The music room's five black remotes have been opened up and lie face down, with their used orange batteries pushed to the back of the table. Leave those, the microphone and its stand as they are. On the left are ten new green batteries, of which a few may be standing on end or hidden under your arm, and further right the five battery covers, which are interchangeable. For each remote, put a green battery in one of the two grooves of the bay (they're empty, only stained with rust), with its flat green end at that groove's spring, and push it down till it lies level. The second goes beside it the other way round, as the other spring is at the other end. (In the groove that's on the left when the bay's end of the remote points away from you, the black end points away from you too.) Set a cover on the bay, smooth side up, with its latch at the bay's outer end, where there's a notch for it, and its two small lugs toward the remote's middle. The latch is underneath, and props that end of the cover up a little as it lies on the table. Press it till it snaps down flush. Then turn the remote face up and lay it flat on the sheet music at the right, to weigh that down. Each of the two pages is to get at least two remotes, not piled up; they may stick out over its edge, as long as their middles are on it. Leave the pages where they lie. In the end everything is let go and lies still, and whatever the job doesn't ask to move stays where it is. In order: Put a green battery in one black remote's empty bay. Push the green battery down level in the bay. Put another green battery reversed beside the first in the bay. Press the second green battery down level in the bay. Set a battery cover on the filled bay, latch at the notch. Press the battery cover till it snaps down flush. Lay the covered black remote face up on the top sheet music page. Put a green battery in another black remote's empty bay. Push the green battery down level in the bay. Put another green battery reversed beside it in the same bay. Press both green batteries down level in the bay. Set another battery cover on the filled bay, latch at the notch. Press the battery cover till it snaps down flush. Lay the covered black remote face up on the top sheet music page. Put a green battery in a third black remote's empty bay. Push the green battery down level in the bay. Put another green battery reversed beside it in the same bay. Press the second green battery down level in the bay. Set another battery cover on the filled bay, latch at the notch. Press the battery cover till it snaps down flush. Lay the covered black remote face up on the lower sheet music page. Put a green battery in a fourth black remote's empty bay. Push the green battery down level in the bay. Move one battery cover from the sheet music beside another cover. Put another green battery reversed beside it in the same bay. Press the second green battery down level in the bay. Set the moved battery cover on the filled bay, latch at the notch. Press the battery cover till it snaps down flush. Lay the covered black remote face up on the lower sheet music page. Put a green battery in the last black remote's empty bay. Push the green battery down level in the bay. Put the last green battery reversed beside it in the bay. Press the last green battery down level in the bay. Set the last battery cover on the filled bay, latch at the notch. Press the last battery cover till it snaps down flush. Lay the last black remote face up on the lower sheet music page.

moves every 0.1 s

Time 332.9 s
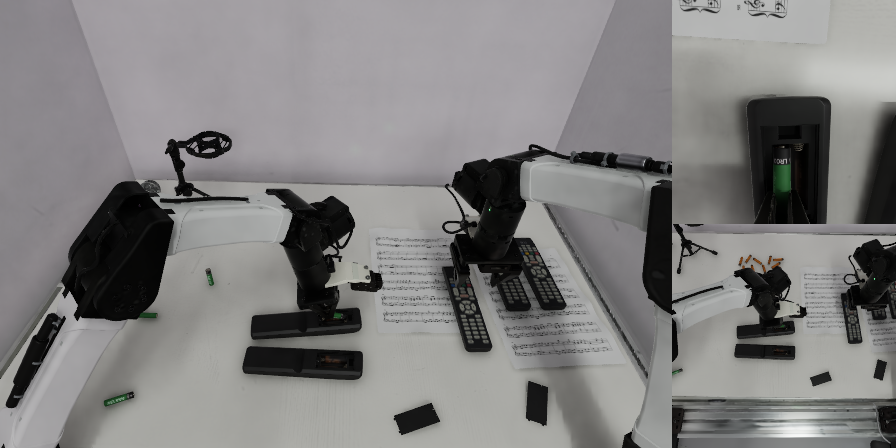C541 R565649376501600505400501497062 L497662369525597498505496400009

L503497500
L502497501
L502498501
L502498501500500499514
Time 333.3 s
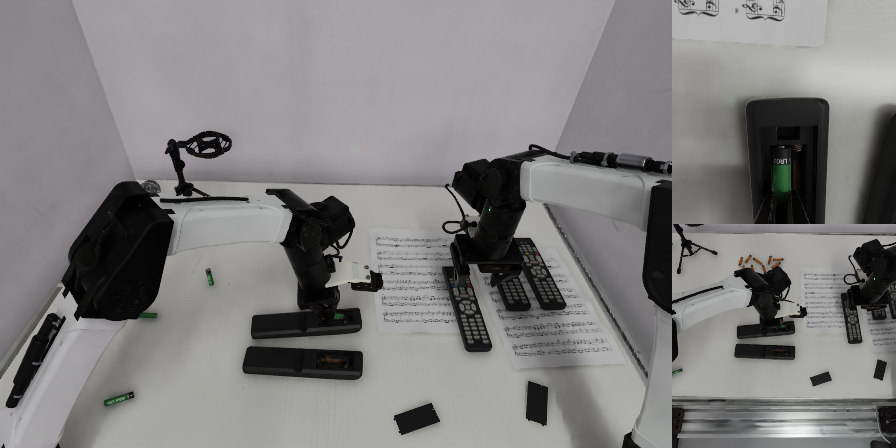C541 R565649376501600505400501497062 L497662369525597497505496400009

L502498501500500499510
L502498501500500499509
L501498502
L501498502
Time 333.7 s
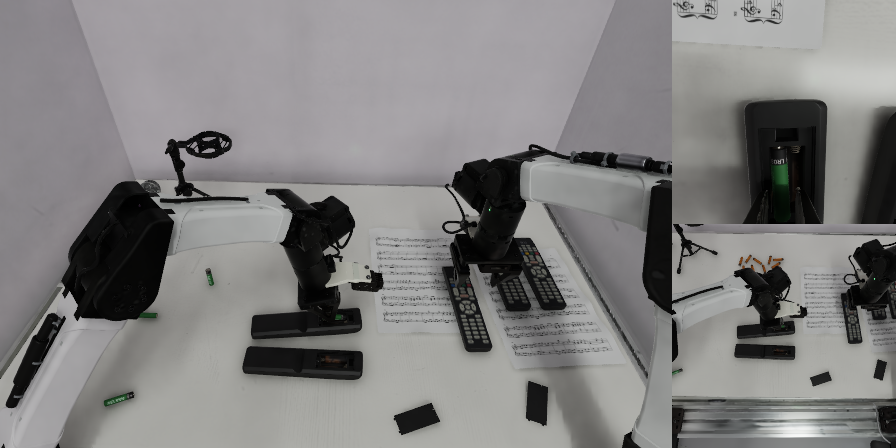C541 R565649376501600505400501497062 L498662368526597497504495400019

L501498502
L501498502
L501495502
L501492503502499499500
L503480504504499497500
L504469505505499495500
L504468505506499495500
L504466505506499494500
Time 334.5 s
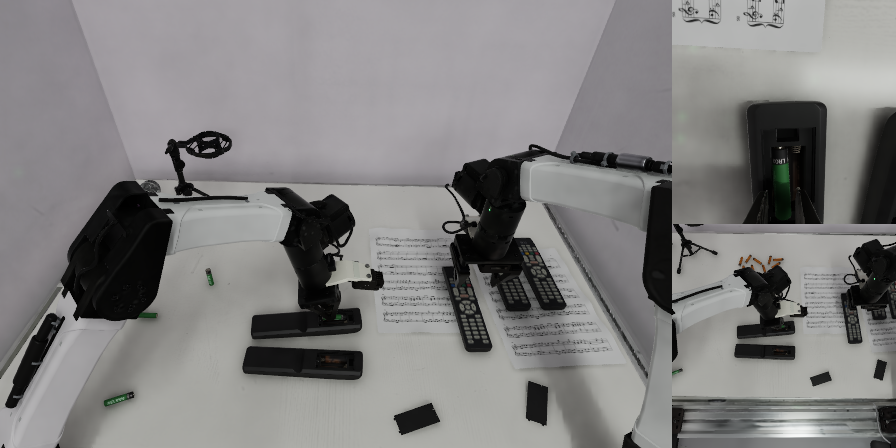C541 R565649376501600505400501497062 L498660369527596497504496400019

L503468505502489495500
L503473504498478495500
L502478503490458496482
L502479503484442496482
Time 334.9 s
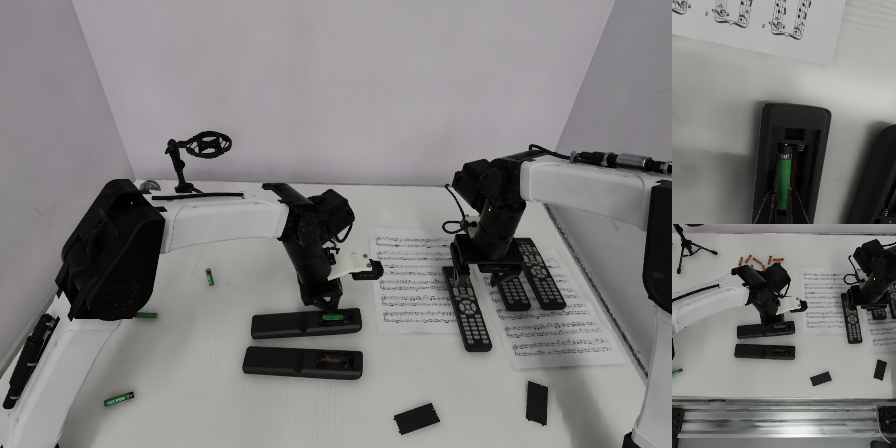C541 R565649376501600505400501497062 L499658369528596499524492403004

L502479503480430496492
L502479503478423496500
L502479503477420496500
L502479503476419496500
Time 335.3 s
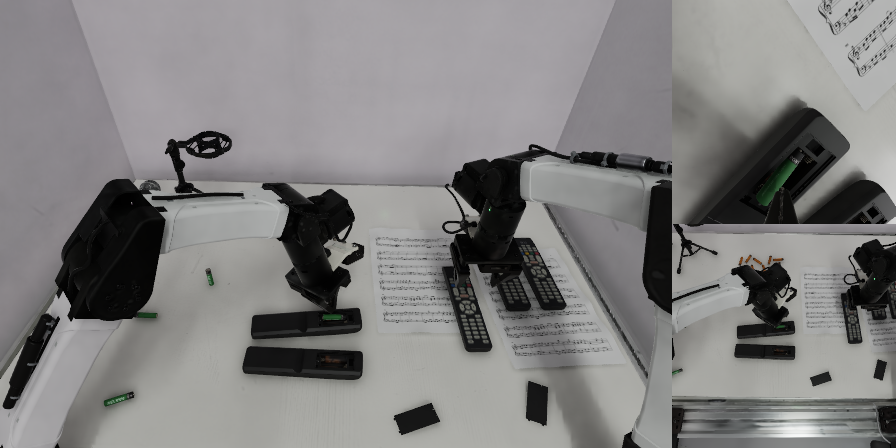C541 R565649376501600505400501497062 L499658369529596498578476443000

L502479503480429496500
L502479503483439496500
L500485503489458498500
L499490502494474499500
